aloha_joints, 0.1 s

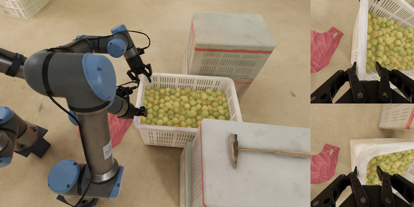R joints -73 -114 -93 -80 67 3, 590 -145 282, -3 -48 -88, 51 -76 40, 56. L joints -146 -106 -117 -20 102 -78, 394 -254 284, 46 -15 -87, 51 -76 40, 56. Camera 42 -585 1073, 48 32 -82, 56 -83 0
[-2.547, -1.847, -2.046, -0.354, 1.778, -1.362, 0.64, -1.267, -1.982, -1.621, -1.405, 1.162, 0.058, 0.64]

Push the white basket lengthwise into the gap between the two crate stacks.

[-2.549, -1.853, -2.041, -0.354, 1.780, -1.364, 0.64, -1.274, -1.985, -1.621, -1.401, 1.159, 0.053, 0.64]
